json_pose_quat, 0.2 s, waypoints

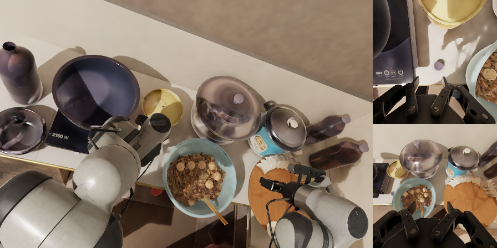R 343 -358 395, 46 1 -89, 0 -100 -1, 88. L 420 105 130, 3 0 -100, -5 -100 0, 69. Camera 76 227 1175, 44 -26 -86, 13 -93 34
{"right": {"position": [0.343, -0.358, 0.395], "rotation": [0.004, -0.972, 0.000, -0.235], "gripper": 0.088}, "left": {"position": [0.420, 0.105, 0.130], "rotation": [0.002, -1.000, 0.025, -0.013], "gripper": 0.069}}

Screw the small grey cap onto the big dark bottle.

{"left": {"position": [0.428, 0.090, 0.098], "rotation": [0.001, -1.000, 0.025, -0.003], "gripper": 0.070}}
